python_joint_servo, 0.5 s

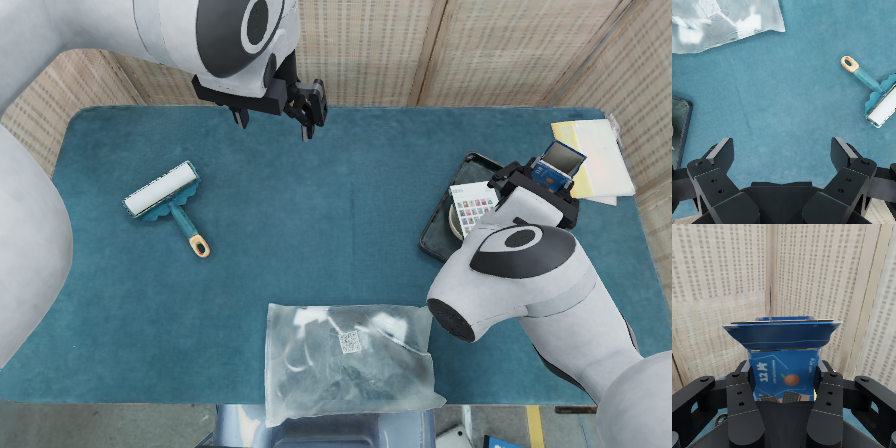R joints -25 -8 26 -148 -125 134 103, 555 -351 297, 76 -60 -24, -61 -79 3, 46. L joints -31 7 15 -97 -2 102 130, 563 78 384, -4 1 -100, 19 98 0, 85. Camera 226 -19 863, 37 1 -93, 4 -100 1
right.servo_j([-0.441, -0.144, 0.446, -2.583, -2.182, 2.345, 1.801])
right.gripper.move(0.046)
left.servo_j([-0.548, 0.120, 0.267, -1.700, -0.032, 1.776, 2.269])
left.gripper.move(0.085)

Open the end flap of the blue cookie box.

right.servo_j([-0.492, -0.014, 0.391, -2.515, -2.174, 2.281, 1.780])
left.servo_j([-0.545, 0.118, 0.267, -1.702, -0.032, 1.776, 2.273])
